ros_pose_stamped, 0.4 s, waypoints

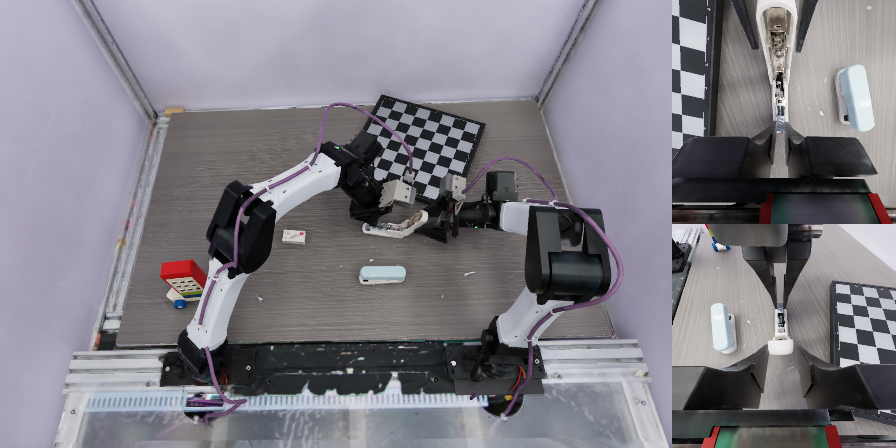R 309 -175 72, 22 94 -25, 97 -23 -1, 43. L 328 -73 57, -15 -57 -81, -97 23 1, 11. Camera -176 -5 948, 48 3 -87, -1 -100 -4
right_pose: {position: {x: 0.3093, y: -0.1746, z: 0.0725}, orientation: {x: -0.621, y: -0.488, z: -0.478, w: 0.384}}
right_gripper: {position: 0.0431}
left_pose: {position: {x: 0.3275, y: -0.0728, z: 0.0572}, orientation: {x: 0.590, y: -0.745, z: 0.187, w: 0.248}}
left_gripper: {position: 0.0111}

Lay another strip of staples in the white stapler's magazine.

right_pose: {position: {x: 0.3094, y: -0.1746, z: 0.0726}, orientation: {x: -0.620, y: -0.488, z: -0.478, w: 0.384}}
right_gripper: {position: 0.0436}
left_pose: {position: {x: 0.3284, y: -0.0727, z: 0.0590}, orientation: {x: 0.591, y: -0.745, z: 0.185, w: 0.246}}
left_gripper: {position: 0.0068}
